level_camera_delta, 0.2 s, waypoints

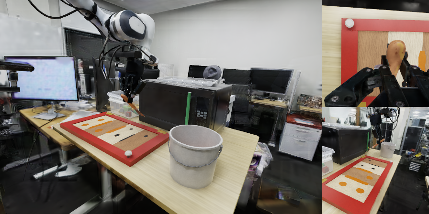R -129 155 629, -18 95 -27, -83 1 56, 23. Camera 354, 1 27 96, 100 -5 0

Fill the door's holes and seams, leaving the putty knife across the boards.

R452540531503502498477
